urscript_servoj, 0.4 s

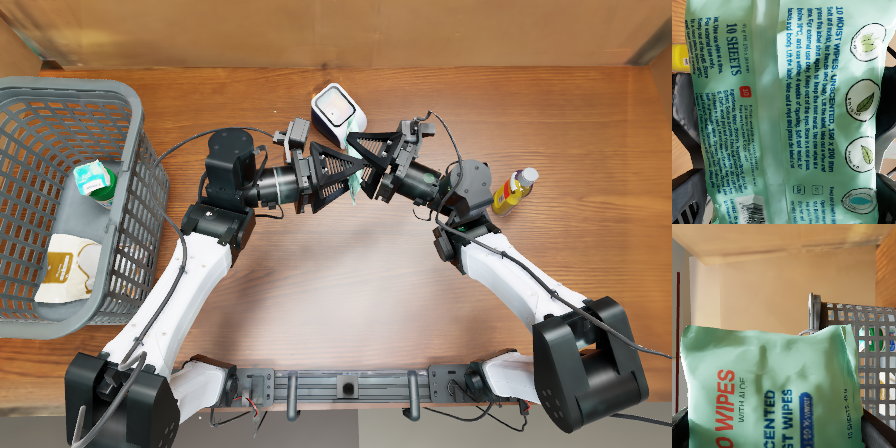R joints 19 87 43 50 -45 98, 354 2 304, 42 90 9, -2 11 -99, 71. L joints -15 80 55 8 62 -74, 313 5 306, 20 -97 -13, 0 -14 99, 75. Camera 29 34 896, 33 -1 -95, -2 -100 0
servoj([0.3257, 1.5143, 0.7536, 0.8796, -0.7849, 1.7114]) # right
rq_move(70) # right
servoj([-0.2687, 1.3893, 0.9551, 0.1394, 1.0740, -1.2867]) # left
rq_move(59) # left

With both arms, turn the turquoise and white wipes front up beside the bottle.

servoj([0.3223, 1.4058, 0.9769, 0.1713, -0.8360, 1.3150]) # right
rq_move(79) # right
servoj([-0.2612, 1.5381, 0.6845, 1.1699, 1.1020, -1.9058]) # left
rq_move(66) # left
